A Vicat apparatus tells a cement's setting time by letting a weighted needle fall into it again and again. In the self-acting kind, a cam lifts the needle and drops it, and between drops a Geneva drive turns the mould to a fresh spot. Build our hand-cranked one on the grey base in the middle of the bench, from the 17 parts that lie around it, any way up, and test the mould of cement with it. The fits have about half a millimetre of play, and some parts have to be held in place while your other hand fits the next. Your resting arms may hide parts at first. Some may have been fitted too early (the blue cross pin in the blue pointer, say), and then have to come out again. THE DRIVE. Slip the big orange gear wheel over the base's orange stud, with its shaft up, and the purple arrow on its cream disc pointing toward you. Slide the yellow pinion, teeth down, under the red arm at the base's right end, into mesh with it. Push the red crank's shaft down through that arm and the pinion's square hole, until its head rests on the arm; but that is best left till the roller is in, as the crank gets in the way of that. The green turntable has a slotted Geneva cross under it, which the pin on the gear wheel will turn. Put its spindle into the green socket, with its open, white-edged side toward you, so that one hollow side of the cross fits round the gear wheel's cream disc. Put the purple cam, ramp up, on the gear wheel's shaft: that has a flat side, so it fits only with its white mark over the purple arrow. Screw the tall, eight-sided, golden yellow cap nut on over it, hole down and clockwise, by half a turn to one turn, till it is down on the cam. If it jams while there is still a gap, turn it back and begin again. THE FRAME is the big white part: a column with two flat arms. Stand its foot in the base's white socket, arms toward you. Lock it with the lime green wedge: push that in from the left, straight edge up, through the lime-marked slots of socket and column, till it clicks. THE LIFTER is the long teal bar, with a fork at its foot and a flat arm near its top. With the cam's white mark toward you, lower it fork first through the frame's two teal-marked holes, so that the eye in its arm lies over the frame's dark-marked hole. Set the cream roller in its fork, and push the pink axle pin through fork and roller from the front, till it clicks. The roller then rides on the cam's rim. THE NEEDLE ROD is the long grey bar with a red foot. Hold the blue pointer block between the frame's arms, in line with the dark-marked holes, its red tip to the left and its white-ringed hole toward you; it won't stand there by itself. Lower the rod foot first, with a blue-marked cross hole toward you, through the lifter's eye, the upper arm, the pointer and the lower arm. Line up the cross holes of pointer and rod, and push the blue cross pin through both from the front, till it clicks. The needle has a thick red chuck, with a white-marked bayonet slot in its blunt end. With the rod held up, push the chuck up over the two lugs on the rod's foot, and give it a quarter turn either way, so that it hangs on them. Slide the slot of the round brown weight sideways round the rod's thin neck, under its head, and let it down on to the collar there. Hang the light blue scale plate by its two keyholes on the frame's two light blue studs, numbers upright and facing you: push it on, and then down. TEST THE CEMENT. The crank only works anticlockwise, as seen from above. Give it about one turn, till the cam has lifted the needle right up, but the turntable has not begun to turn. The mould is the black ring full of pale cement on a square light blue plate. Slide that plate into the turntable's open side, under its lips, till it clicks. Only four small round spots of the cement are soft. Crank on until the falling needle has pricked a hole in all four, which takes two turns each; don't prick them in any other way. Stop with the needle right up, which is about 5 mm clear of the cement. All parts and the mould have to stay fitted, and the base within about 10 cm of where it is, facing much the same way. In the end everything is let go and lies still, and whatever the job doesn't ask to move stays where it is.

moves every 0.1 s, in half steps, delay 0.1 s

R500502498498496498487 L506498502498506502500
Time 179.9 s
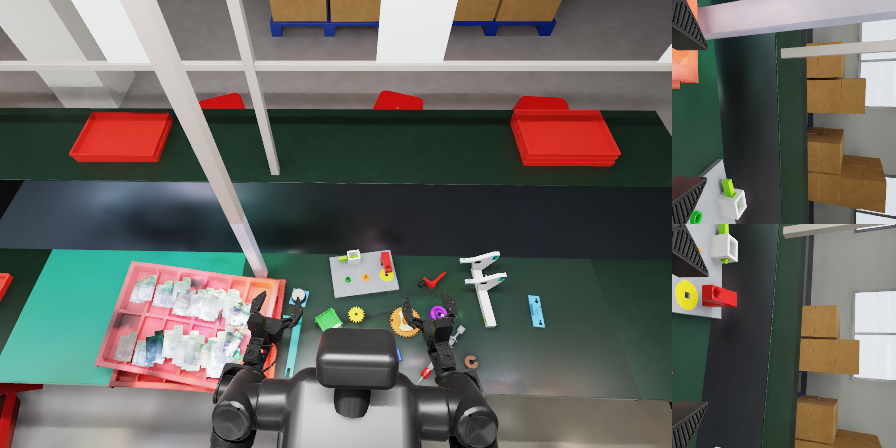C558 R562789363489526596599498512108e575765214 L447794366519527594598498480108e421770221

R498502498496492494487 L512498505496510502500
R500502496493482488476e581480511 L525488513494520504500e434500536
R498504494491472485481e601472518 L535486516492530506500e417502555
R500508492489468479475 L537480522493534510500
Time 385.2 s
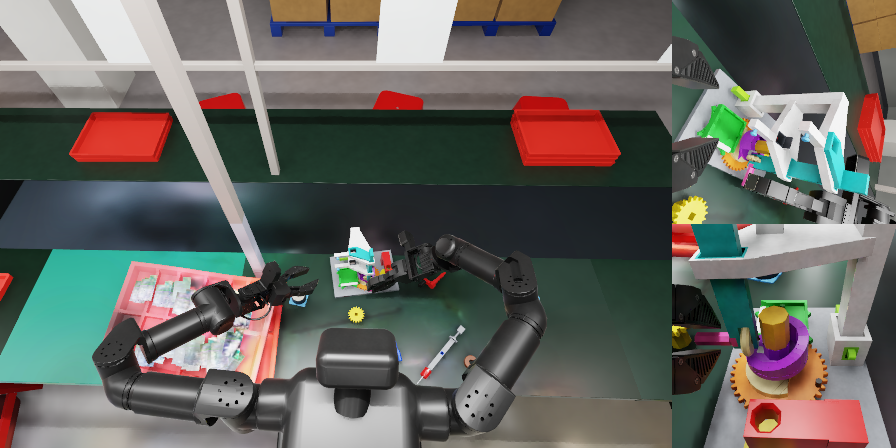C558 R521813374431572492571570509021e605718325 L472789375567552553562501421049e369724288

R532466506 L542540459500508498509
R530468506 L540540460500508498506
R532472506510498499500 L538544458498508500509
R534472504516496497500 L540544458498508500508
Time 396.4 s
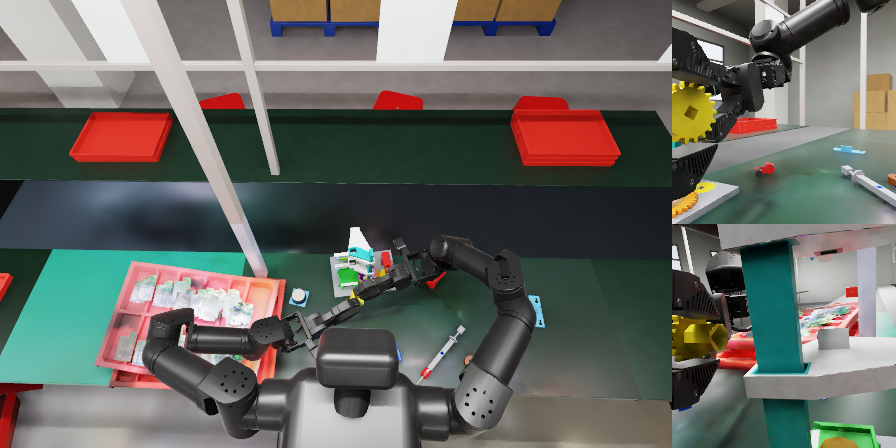C558 R506791358408525469526596499039e599722328 L510790352588502547497600500057e381740307

R496498498
R498498500500500500460
R498498500500500498460
R498498500500500500471
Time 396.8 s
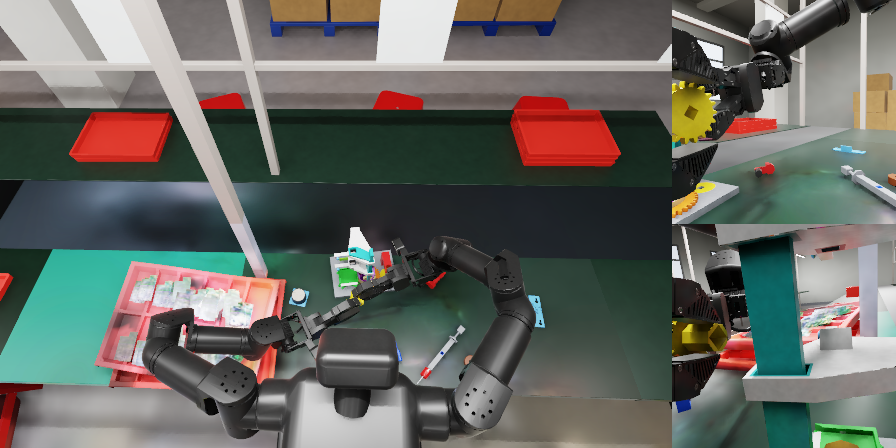C558 R505791357408525469526596499028e599722329 L510790352588502547497600500057e381740307

R500500500500498500474
R500500500500500500474
R500500500500500500474
hold
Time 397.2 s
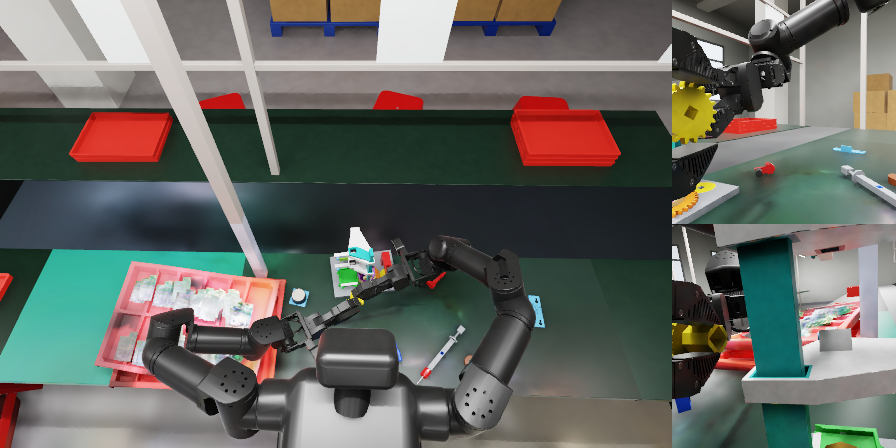C558 R505791357408525469526596499026e599722329 L510790352588502547497600500057e381740307

hold
hold
hold
L500500502500500500514
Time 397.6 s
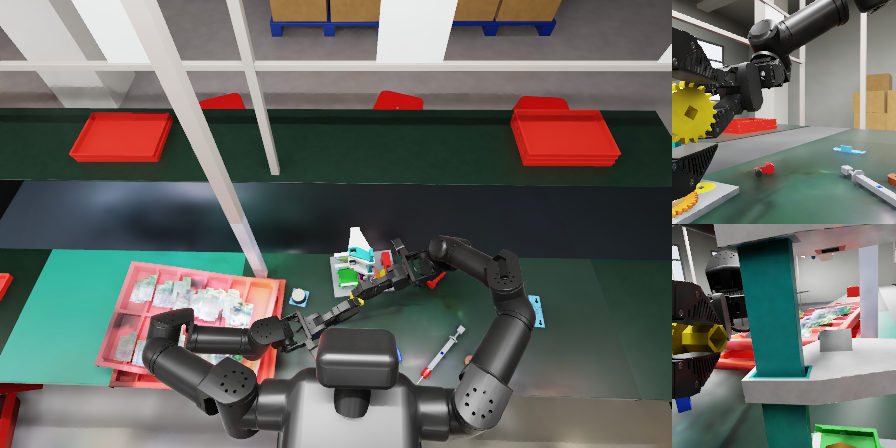C558 R505791357408525469526596499026e599722329 L510790352588502547497600500057e381740307

L500500502500500500514
L500500500500500500512
L500500500500500500505
hold
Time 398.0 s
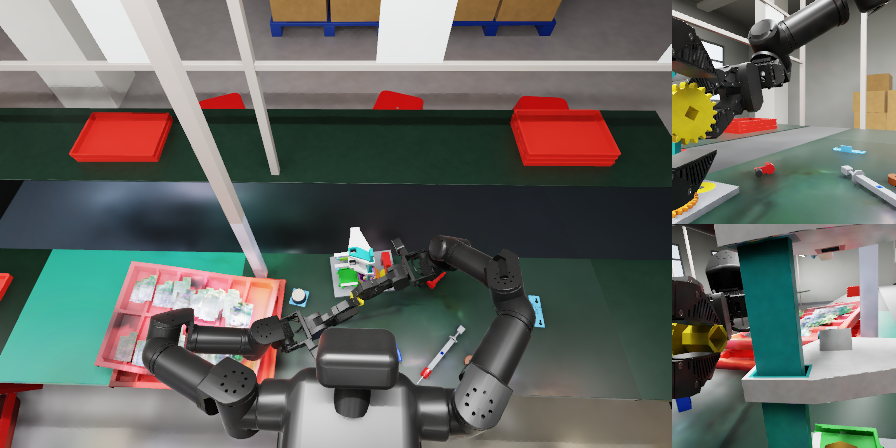C558 R506791357408525469527596499026e599722329 L510790352588502547497600500069e381740306

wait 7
L492500494
L481498491
L461498478
L446498469
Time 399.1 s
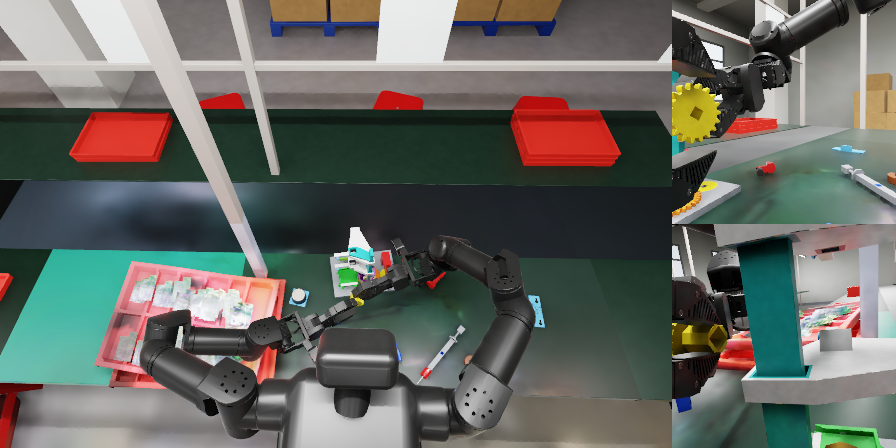C558 R505791357408525469526596499026e599722329 L507790350588502547497600500069e379738304

R494492500506500498490 L443500479488494497500
R490486499510502497490 L447498493478490493500
R498482504522502499490 L462496508471488490500
R511490509532504496490 L475496520467488488500
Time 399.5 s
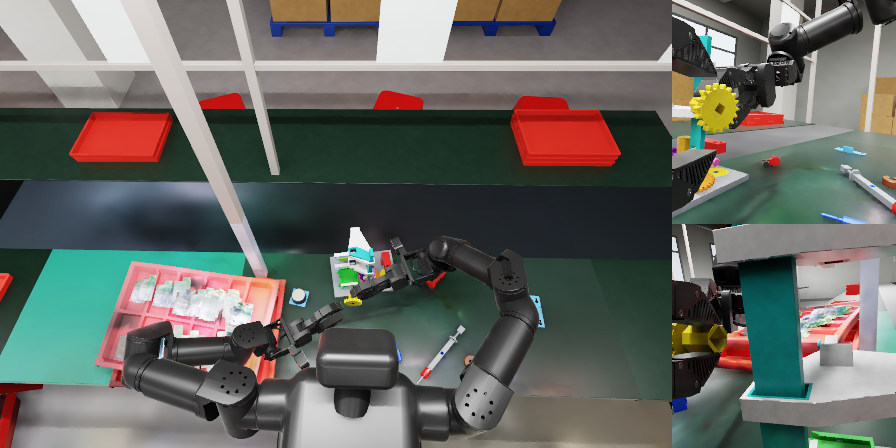C558 R504790357408528471528596504026e602720327 L496790348586505551501599488069e373734295

R529502516536504496490 L479492525469488488500
R543512517536504496490 L478494527469486490500
R549522521538504496490 L478498527467486490500
R553526521538504496490 L479494525467488488500
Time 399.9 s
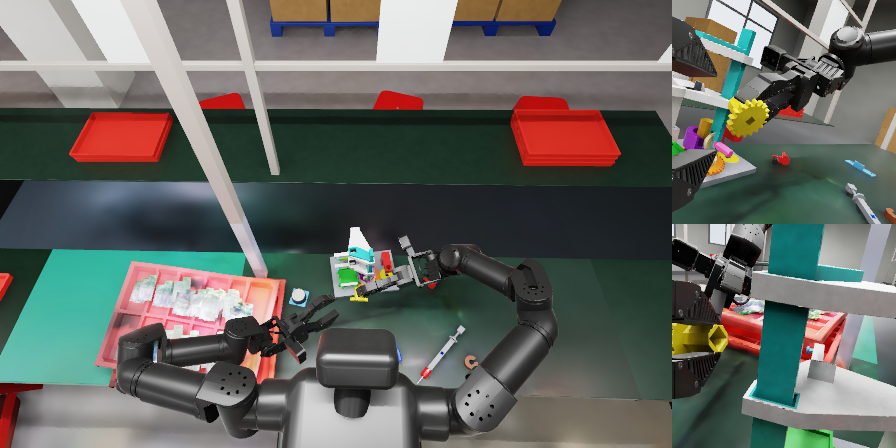C558 R509791360409536480531592525026e610718320 L492790352582511557510594467069e372732292

R553528521536504496490 L478494527469486490500
R555530521536504496490 L476496529469486490500
R555532521536506496490 L479494523467488488500
R559534519536506494490 L478496527467486490500
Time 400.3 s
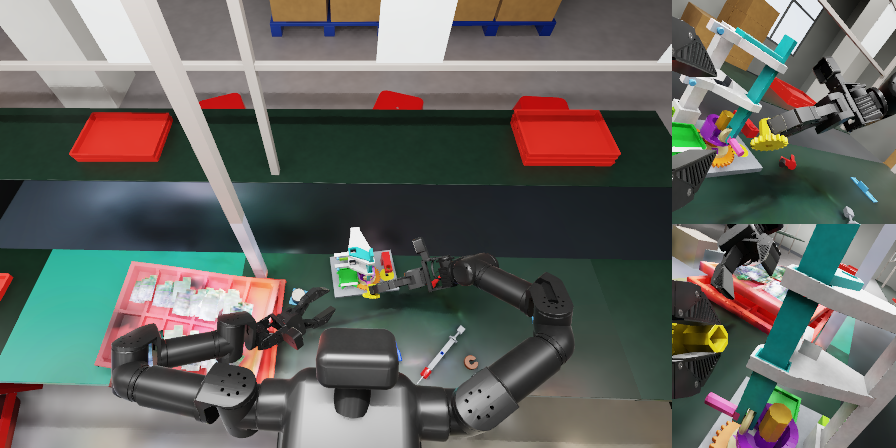C558 R521797366410544496535578552026e619719310 L487790357577521561524579443069e370729290

R559536519536504494490 L476496527467486490500
R557536521536504496490 L479492525469486490500
R553538521534504496490 L477492525469486490500
R553538521534506494490 L479494525467488488500
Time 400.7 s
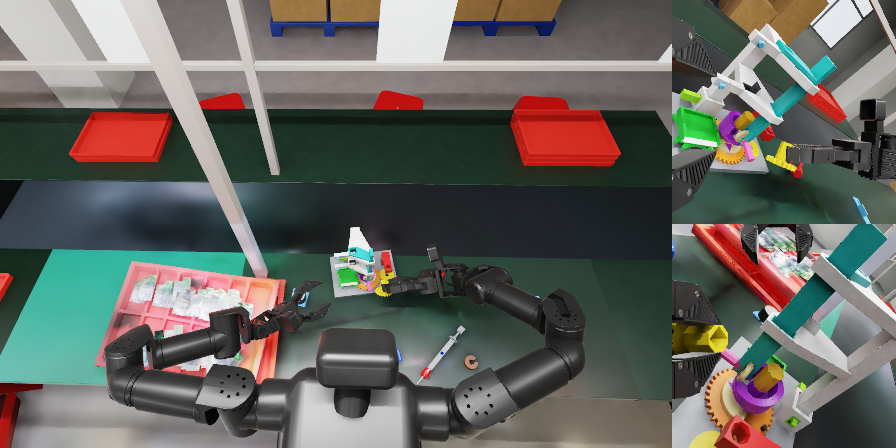C558 R533804372412546511540559570026e624722302 L482790363572531562536560428069e370727287

R552538525536506494490 L478494527467488488500
R550540527534506494490 L476494529469486490500
R544540529534506494490 L476496529469486492500
R538540534536504494490 L477496525467486490500
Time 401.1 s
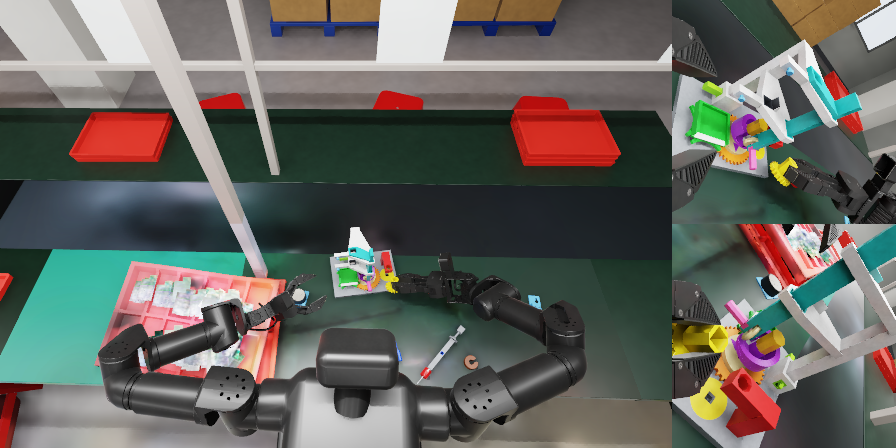C558 R542809377414545525544540581026e625726298 L478789367570539560547539421069e369726286

R522538539532504494490 L479494525471486490500
R510534537526504494490 L479496523476490493500
R502526530522502497490 L483498519482492495500
R502520528518502497490 L485496517486492497500
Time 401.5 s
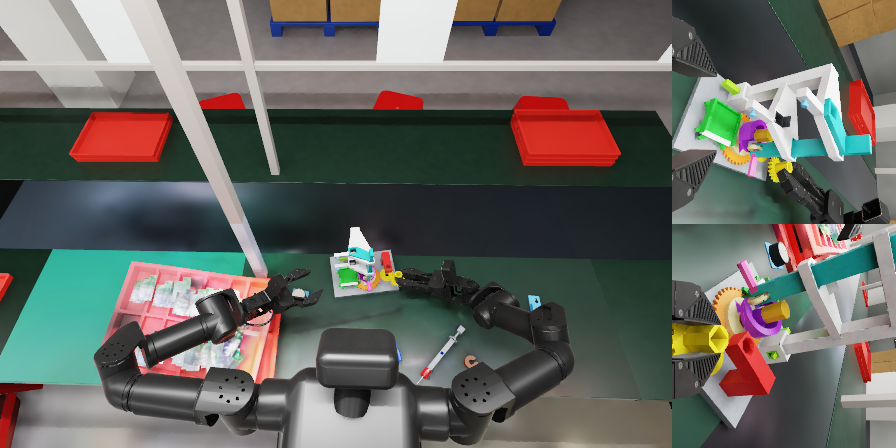C558 R547816387417540538547516587026e622733302 L474789372568548556556515419069e369724286

R499516524514502497490 L489500511488494497500
R499510520512500497490 L491496511492496496500
R499508516508500500490 L492500508492496498500
R499508516508502500490 L492500508494496498500
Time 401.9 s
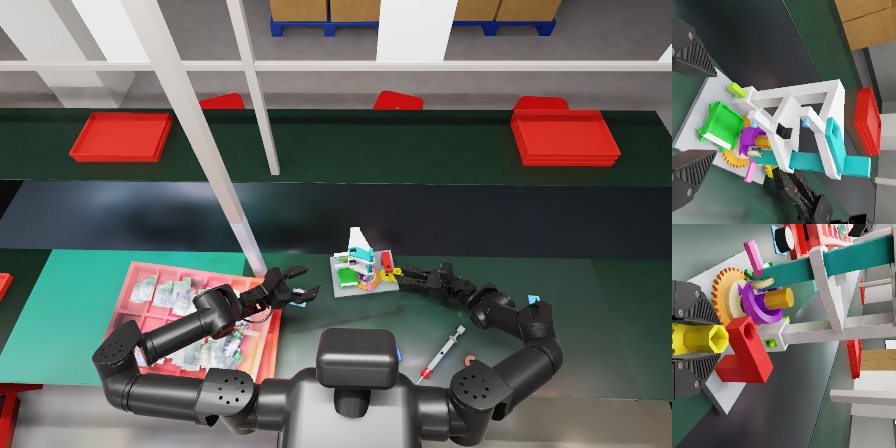C558 R546819391417537543548506588026e618738305 L472789374567551554560506420069e369724286

R499506512508502500490 L494500506494498498500
R499506512508500498490 L494500506492498498500
R501506514508500498490 L496498508494498498500
R499504510 L496498506
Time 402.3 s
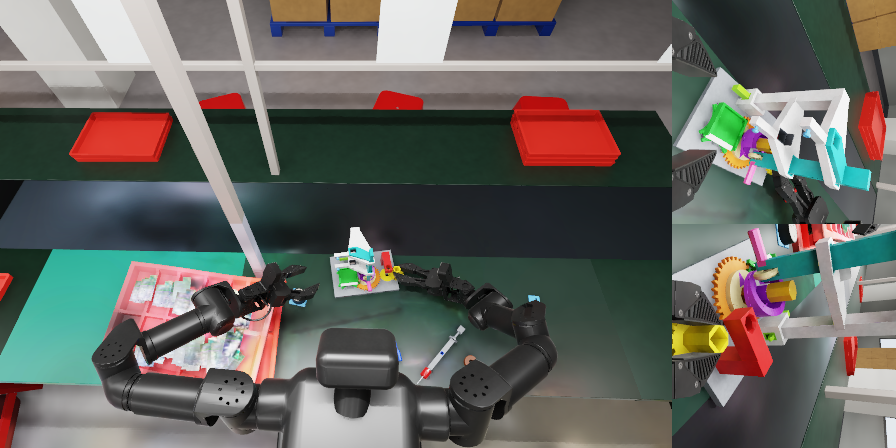C558 R546820393418535545548502587026e616740306 L471789375567553553561502421069e369724287

R500504504
hold
hold
hold
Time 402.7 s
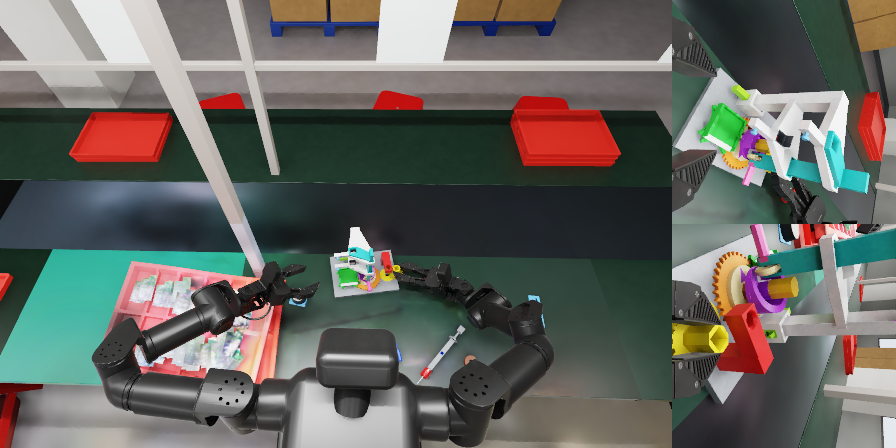C558 R546821395418535545548500587026e615742307 L471789375567553553562501421069e369723287

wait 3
R498500498
R494502498
R492506496
R490506497
R494506496
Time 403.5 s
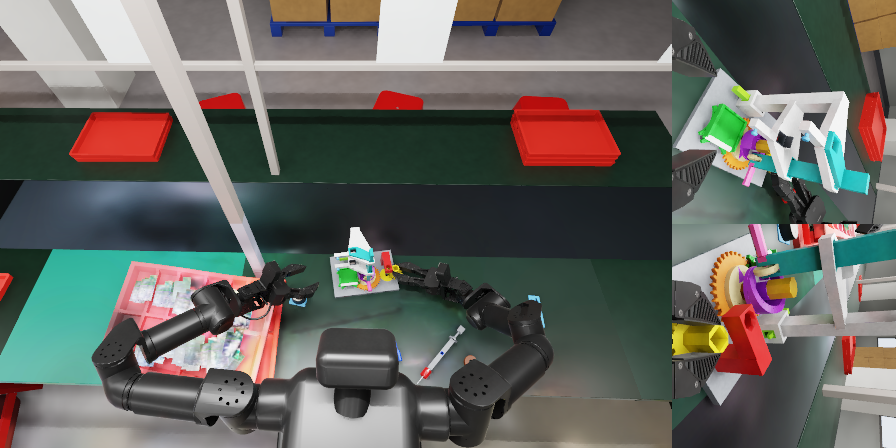C558 R545821395418535546549500587026e614742307 L471789375567553553562501421069e369723287

R498504496
R500502496
hold
hold
hold
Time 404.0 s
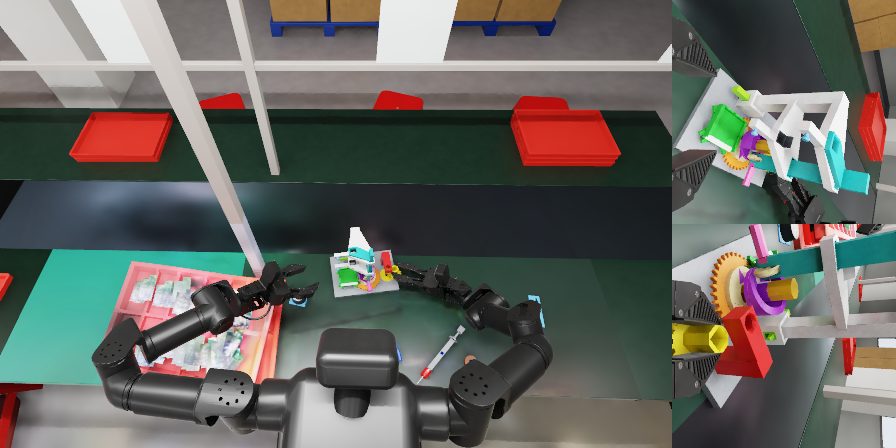C558 R545821395418535546549500587026e614742307 L471789375567553553562501421069e369723287

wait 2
R492500498
R482502497
R480500497
R480500497
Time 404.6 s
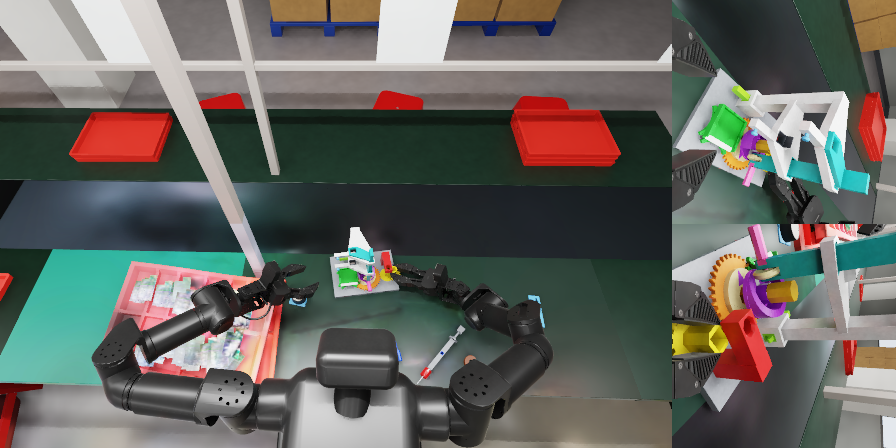C558 R543821394418535546549500587026e614742307 L471789375567553553562501421069e369723287

R484500499
R484500499
R484500499
R482500499
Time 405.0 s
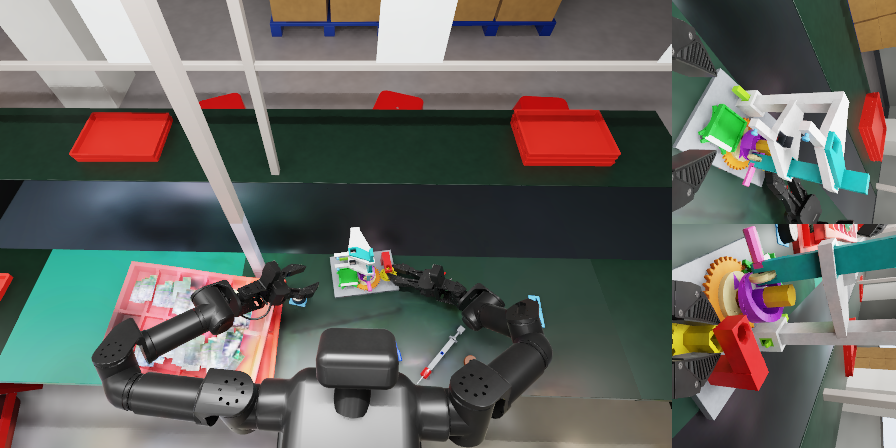C558 R540821394418535546549500587026e614742308 L471789375567553553562501421069e369723287

R488500499
R494500498
hold
hold
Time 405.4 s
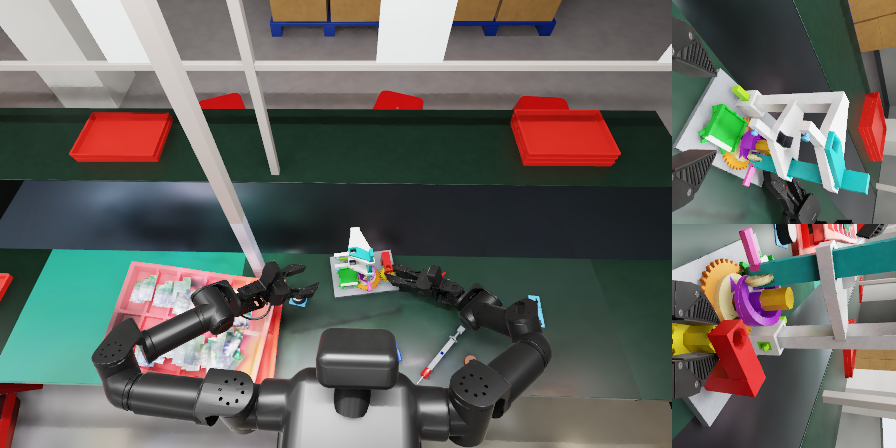C558 R538822394418535546549500587026e613742308 L471789375567553553562501421069e369723287

R498500500500500498514
R498500500500500498509
R500498500500500500507
hold
hold
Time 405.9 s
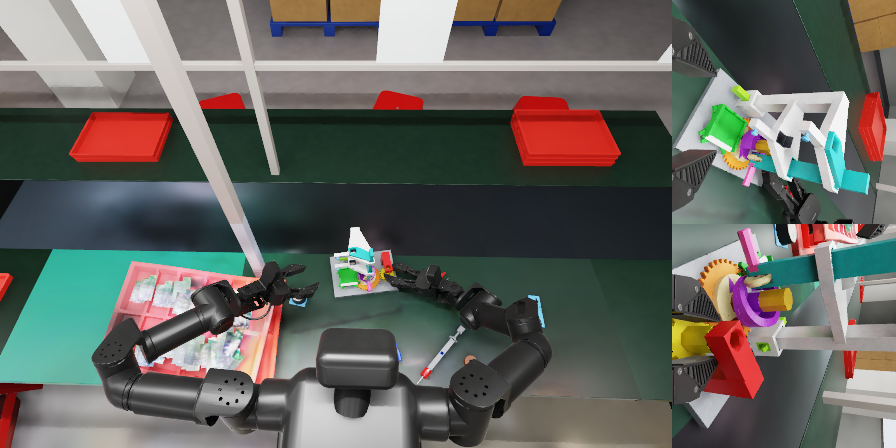C558 R538821394418535546548499587033e614742308 L471789375567553553562501421069e369723287

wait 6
R508496498
R516492493
R535484482
R548478471
R553482477499494490500
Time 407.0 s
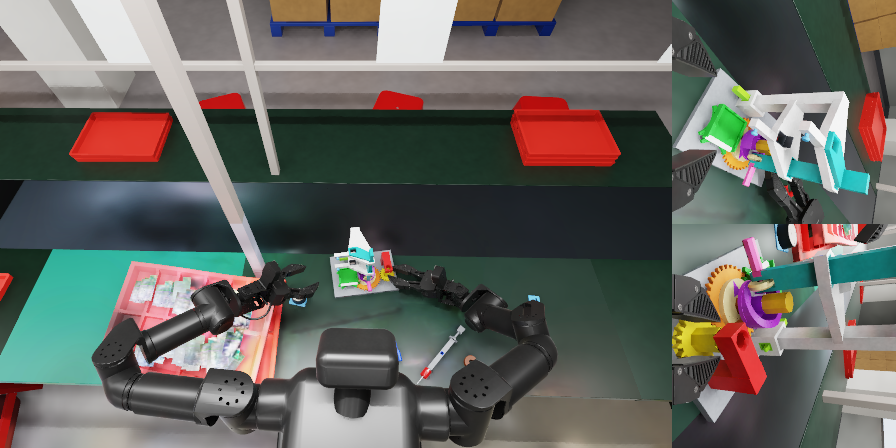C558 R543819391418535545548500587033e617739306 L471789375567553553562501421069e369723287

R543486481501484480500
R530482496503478476507
R524490503502478472507
R518490505502478472511
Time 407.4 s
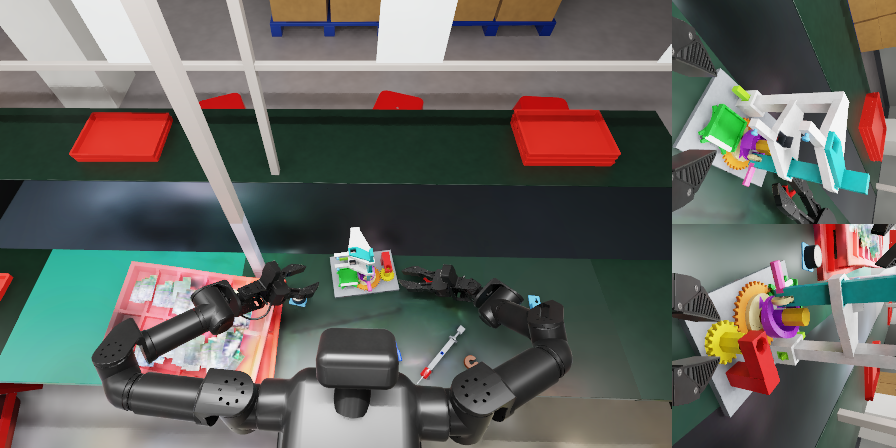C558 R551818387420548535537494593036e621732303 L471789375567553553562501421069e369723287

R518490505502476472508
R520490505502476472512
R518490505502476472509
R516492503502476472512
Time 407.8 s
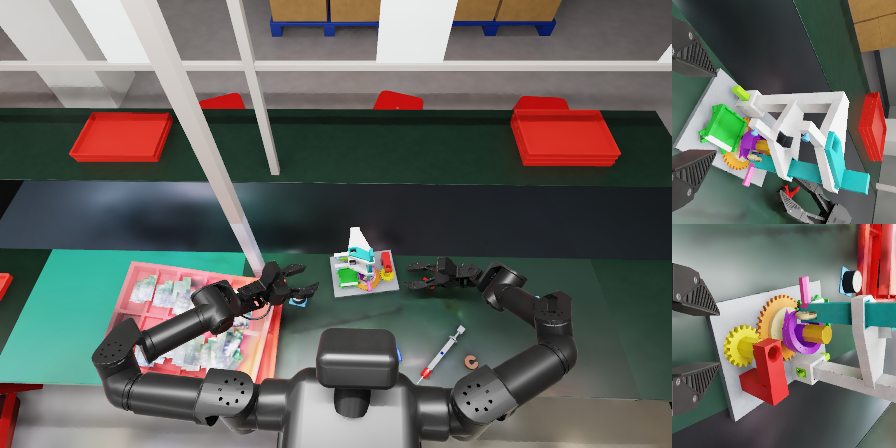C558 R555818386426563523520488597046e622726305 L471789375567553553562501421069e369723287

R514492505502476474508
R516492503500476474511
R518492505500476472508
R516492505502476472505
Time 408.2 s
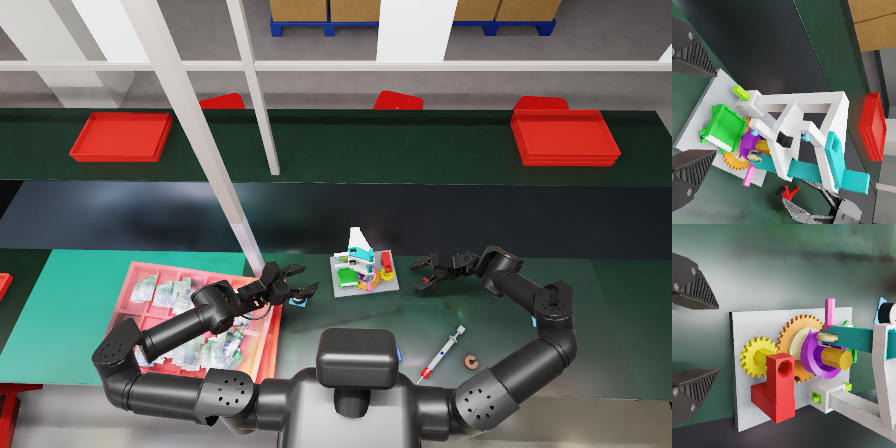C558 R560817385439578509497486599060e620720309 L471789375567553553562501421069e369723287

R516492505502476472500
R516494501500474472500
R516494501502474472500
R516494503502476472500
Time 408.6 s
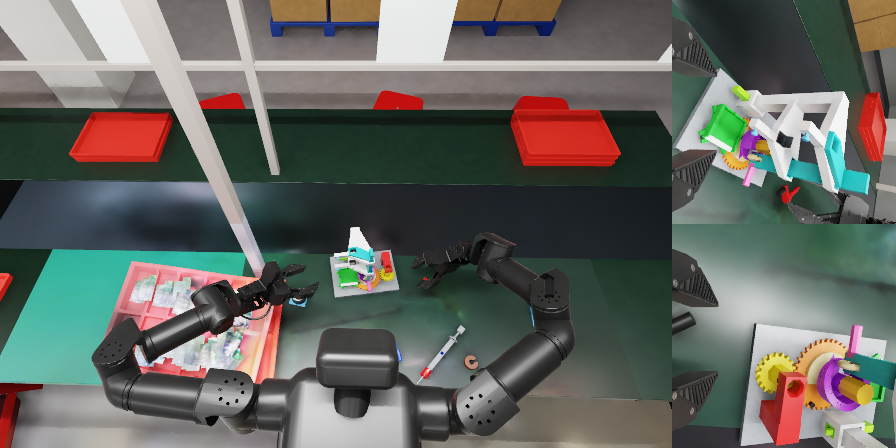C558 R564817385453589501479488597063e618716313 L471789375567553553562501421069e369723287

R516494501500476472500
R514494503500476470500
R516494501500476470500
R516494501500474472500
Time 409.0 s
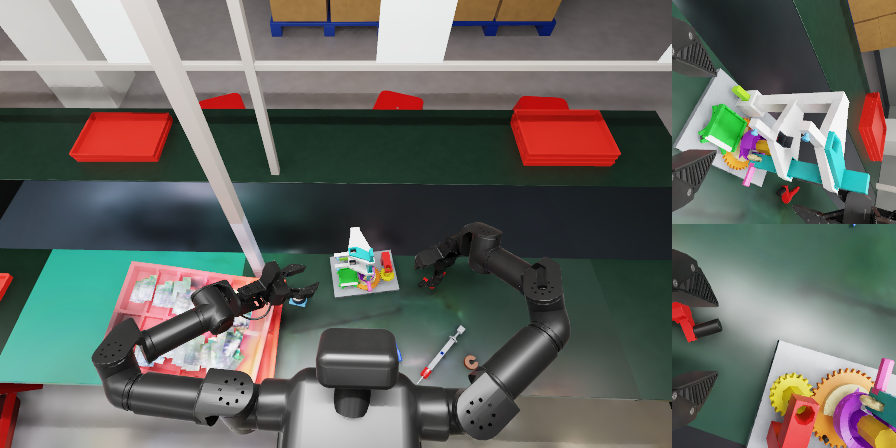C558 R569816385477597495459495591063e613711318 L471789375567553553562501421069e369723287

R518496501500474472500
R514496501500476474500
R512496499501480478500
R510496499501484482500
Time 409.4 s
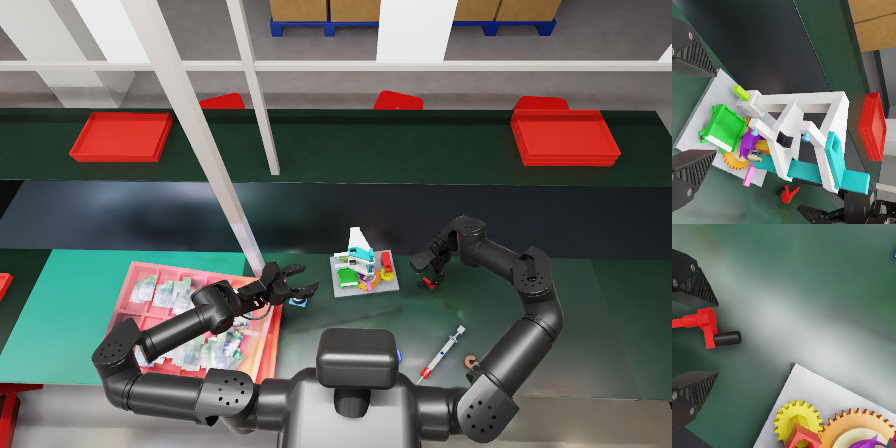C558 R573816385495600492445504583063e609707322 L471789375567553553562501421069e369723287

R510496499501484482500
R512496499501482480500
R510498499501484482500
R504498500499492490500
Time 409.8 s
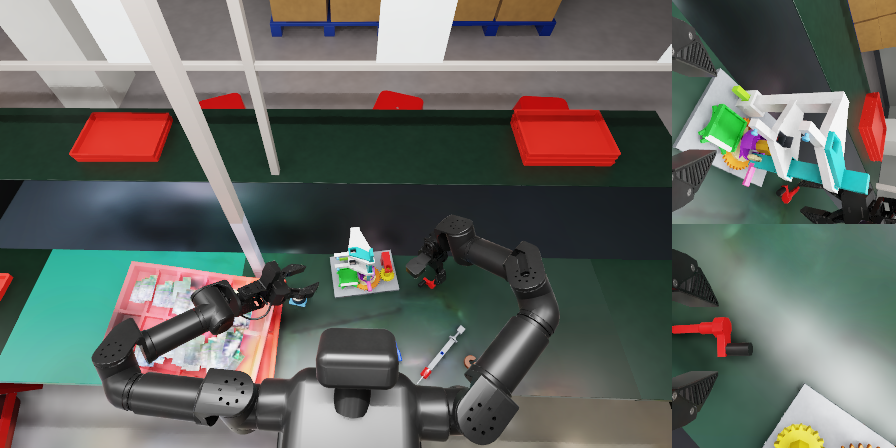C558 R576815385510599494436512576063e606704324 L471789375567553553562501421069e369723287

hold
hold
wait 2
R498508500
R498514498
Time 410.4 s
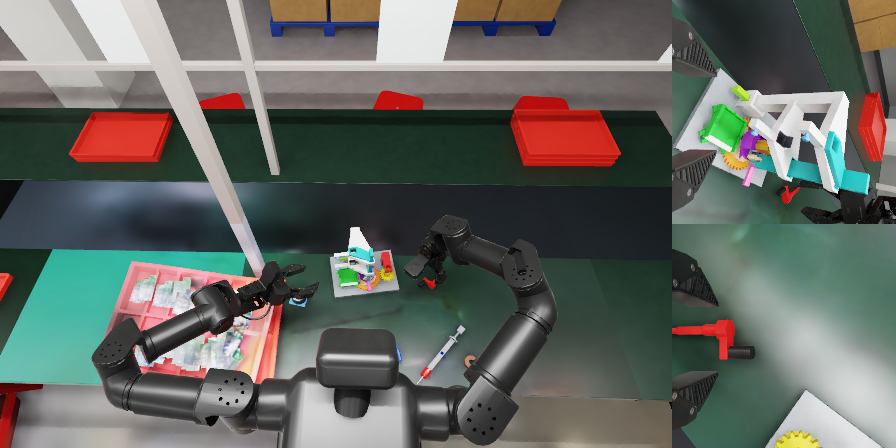C558 R576815385515599494434515574063e604703325 L471789375567553553562501421069e369723287

R497532490
R497546488
R499550486
R501544490
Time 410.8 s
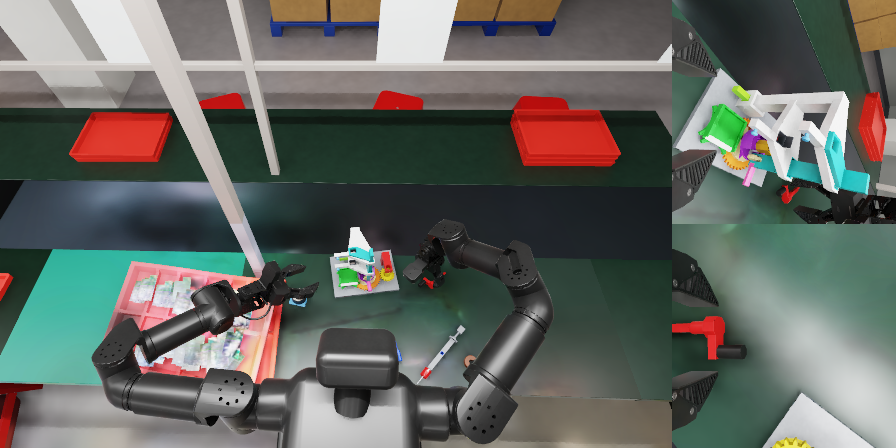C558 R576822384515599494434514574063e603706326 L471789375567553553562501421069e369723287

R506536494
R506534496
R504520498
R500508498
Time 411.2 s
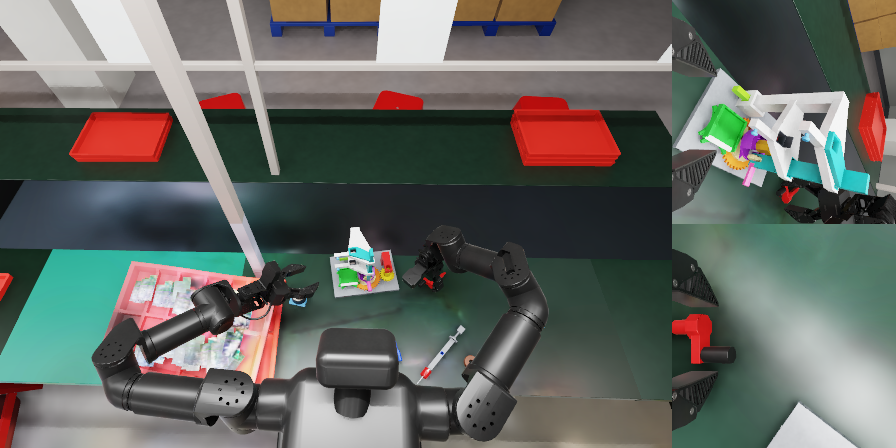C558 R576828383515599494434515574063e602709327 L471789375567553553562501421069e369723287

R498502502500500500460
R498502500500500500460
R498502498500500500460
R498500498500500500460
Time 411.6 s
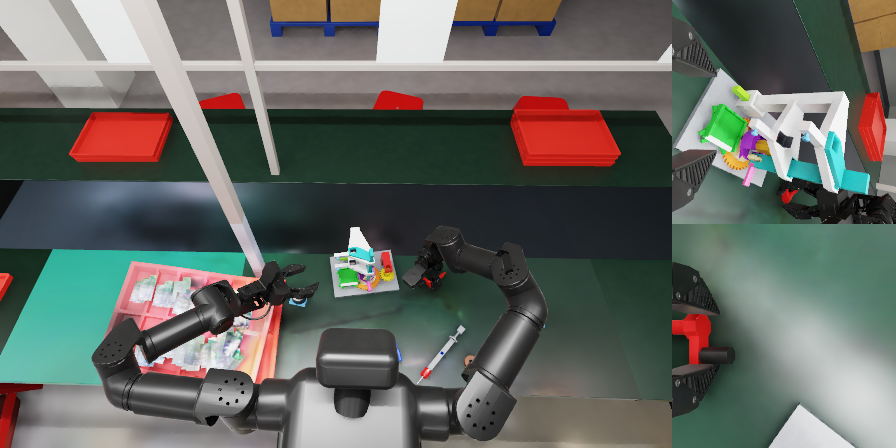C558 R577829383515599494434515574048e602710328 L471789375567553553562501421069e369723287

R498500498500498500460
R500500500500498500460
R500496500
R500490500
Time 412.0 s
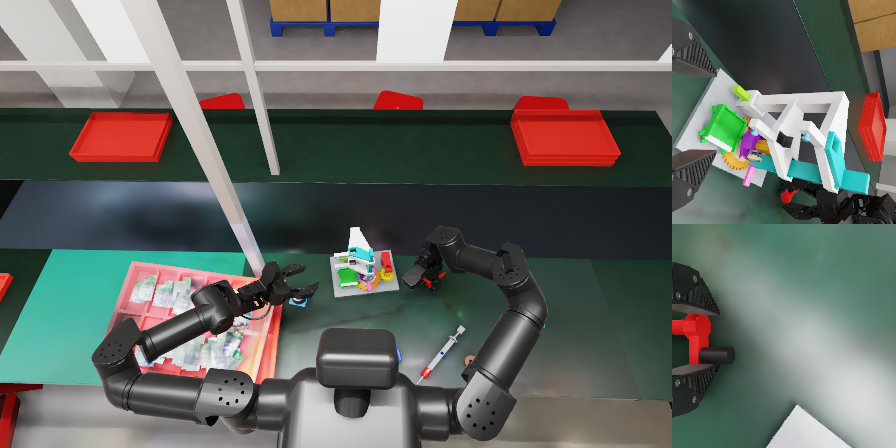C558 R576829382515599494434515573048e602709328 L471789375567553553562501421069e369723287

R500474502
R502460502
R502450504
R502444504
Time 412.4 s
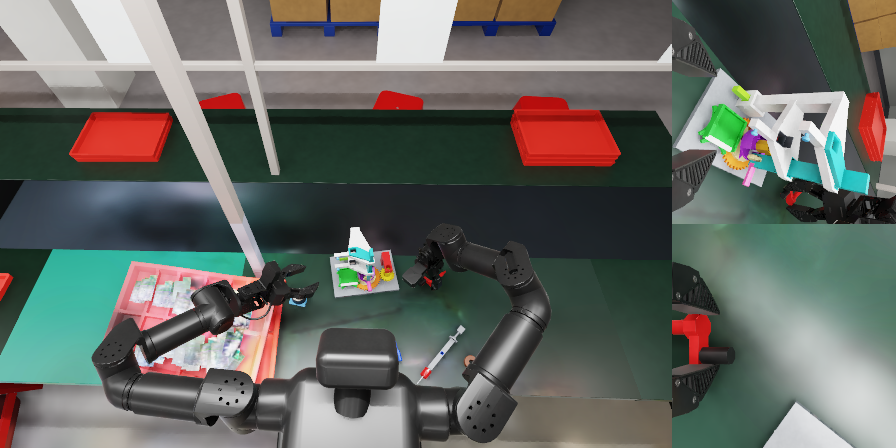C558 R576824382515599493434515573048e603706327 L471789375567553553562501421069e369723287

R502464504
R502486504
hold
hold
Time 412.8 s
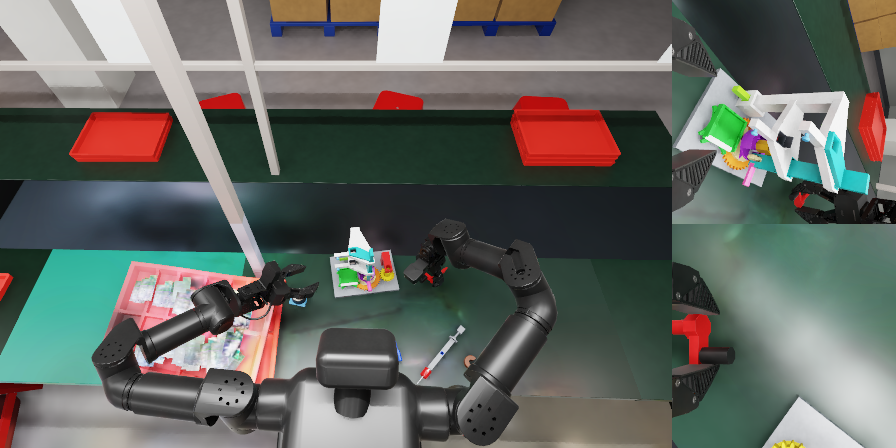C558 R576818383515599494434515573048e604703325 L471789375567553553562501421069e369723287

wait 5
R498498500500504504490
R494498498502508508490
R484496499505516516490
R478492497505524522490
R478490499505528524490
